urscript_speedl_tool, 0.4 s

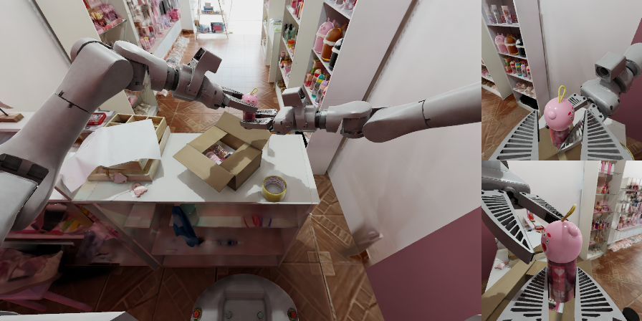R 26 413 580, -85 31 43, 46 0 89, 48. L 21 340 568, 77 50 39, 46 -1 -89, 81. Base. Head 0 48. Camera 624, 0 74 67, 100 0 0

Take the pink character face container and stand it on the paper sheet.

speedl(in_tool([0.000, 0.000, 0.000, 0.00, 0.00, 0.00]), a=5) # right
rq_move(175) # right
speedl(in_tool([0.001, -0.001, 0.014, 0.00, 0.00, 0.00]), a=5) # left
rq_move(80) # left
set_base([0.000, 0.000, 0.000])
set_head([0.00, 0.00])
